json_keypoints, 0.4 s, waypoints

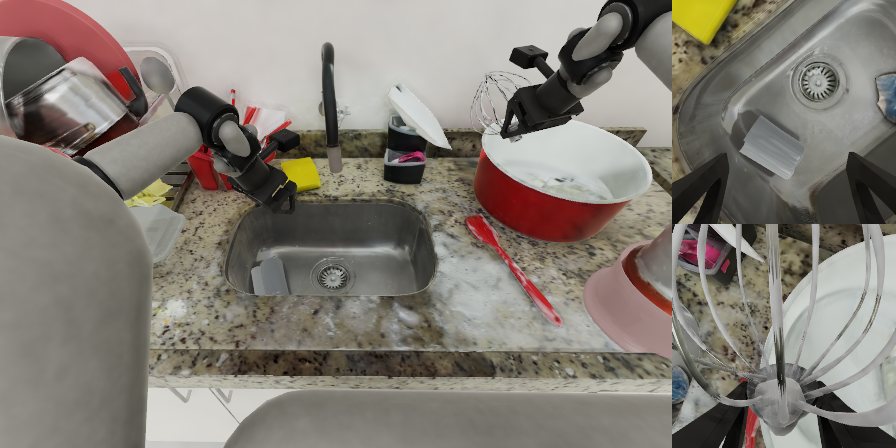R 636 -262 199, 44 17 -88, 35 -94 0, 42. L 556 196 90, 31 -25 -92, -61 -79 1, 74. Base. Camera 65 59 532, 70 3 -72, 2 -100 -2
{"right": {"points": [582.5, -282.1, 304.9, 625.1, -232.9, 199.4, 646.7, -290.6, 199.2]}, "left": {"points": [519.5, 226.2, 200.2, 527.6, 159.1, 90.5, 585.0, 233.3, 89.5]}, "base": [0.0, 0.0, 0.000]}

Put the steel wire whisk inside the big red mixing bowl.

{"right": {"points": [573.4, -332.9, 294.6, 623.4, -302.6, 189.3, 630.7, -321.2, 189.3]}, "left": {"points": [519.7, 226.8, 200.9, 528.1, 159.2, 91.6, 585.6, 233.2, 90.4]}}
